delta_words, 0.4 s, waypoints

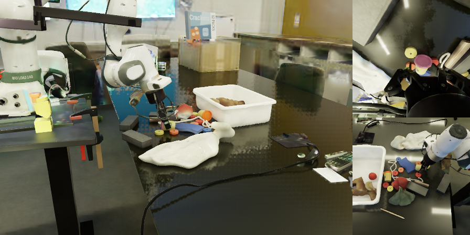R -36 436 1143, 34 94 4, -11 0 99, 68. Camera 463, 0 33 94, 100 0 0

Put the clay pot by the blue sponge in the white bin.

R right 0 tipaway 0 close 39
